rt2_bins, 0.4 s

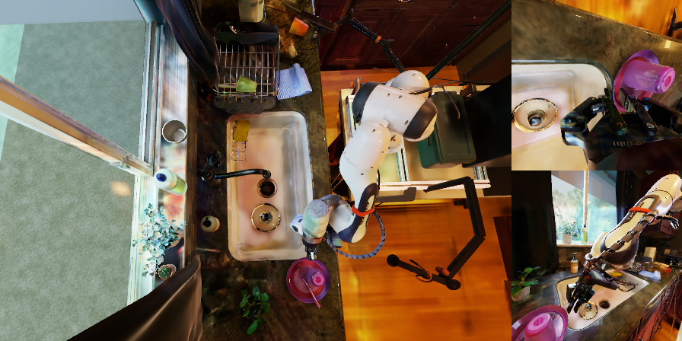R 346 543 47, -5 50 -87, -6 86 50, 27. Camera 569 446 1233, 0 -22 -98, -100 0 0

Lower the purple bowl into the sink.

0 128 133 119 128 128 128 181
